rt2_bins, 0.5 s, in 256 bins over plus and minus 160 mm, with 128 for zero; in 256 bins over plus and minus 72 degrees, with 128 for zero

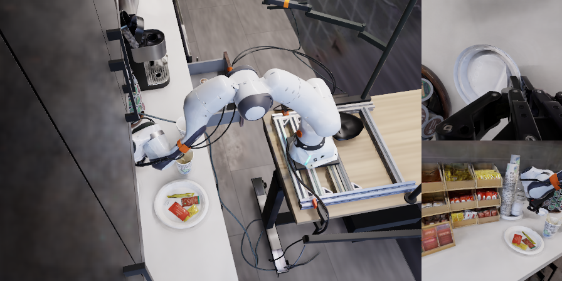R 717 -78 68, -6 -47 -88, 12 87 -47, 9. Camera 563 839 1484, -9 -55 -83, -99 16 0

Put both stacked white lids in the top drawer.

0 128 127 130 128 128 128 229
